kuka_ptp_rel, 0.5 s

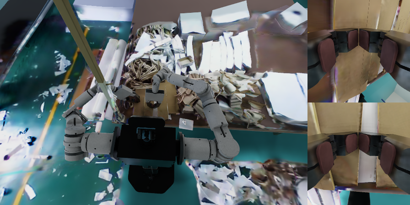R joints -3 105 143 42 -60 62 49, 478 9 13, 0 7 -100, -1 -100 -7, 12. L joints -123 -60 136 -105 -67 73 -57, 528 148 25, 8 -61 -79, 9 -78 62, 15. Camera -199 -45 1393, 46 3 -88, 6 -100 0

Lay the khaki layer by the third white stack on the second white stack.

R: PTP_REL {A1 -0.18, A2 -0.07, A3 0.08, A4 -1.20, A5 -0.50, A6 1.70, A7 -3.38}
R: GRIP(11.4)
